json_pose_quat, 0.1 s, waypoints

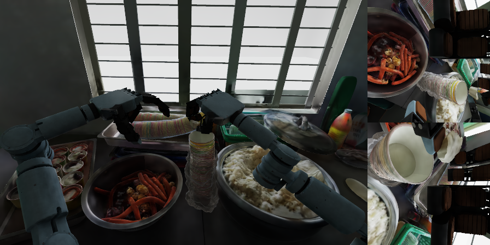R 584 -44 347, 28 26 -92, -90 -27 -35, 24, tips -72 -78 103, -75 -113 112, -51 -120 108, -14 -81 62, 5 -92 53. L 514 116 367, 7 -23 -97, 87 -46 17, 115, tips -79 57 118, -103 184 107, -80 198 102, -12 82 61, 8 92 53. Base. Camera 50 -1 617, 90 0 -44, 0 -100 0
{"right": {"position": [0.584, -0.044, 0.347], "rotation": [0.191, -0.797, 0.572, -0.040], "gripper": 0.024, "thumb": [-0.072, -0.078, 0.103], "index": [-0.075, -0.113, 0.112], "middle": [-0.051, -0.120, 0.108], "ring": [-0.014, -0.081, 0.062], "little": [0.005, -0.092, 0.053]}, "left": {"position": [0.514, 0.116, 0.367], "rotation": [0.118, 0.853, 0.507, -0.028], "gripper": 0.115, "thumb": [-0.079, 0.057, 0.118], "index": [-0.103, 0.184, 0.107], "middle": [-0.080, 0.198, 0.102], "ring": [-0.012, 0.082, 0.061], "little": [0.008, 0.092, 0.053]}, "base": [0.000, 0.000, 0.000]}

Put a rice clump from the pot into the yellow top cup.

{"right": {"position": [0.585, -0.043, 0.317], "rotation": [0.191, -0.797, 0.572, -0.038], "gripper": 0.023, "middle": [-0.050, -0.119, 0.108]}, "left": {"gripper": 0.116, "thumb": [-0.078, 0.057, 0.118], "index": [-0.103, 0.182, 0.108], "middle": [-0.080, 0.197, 0.103]}}
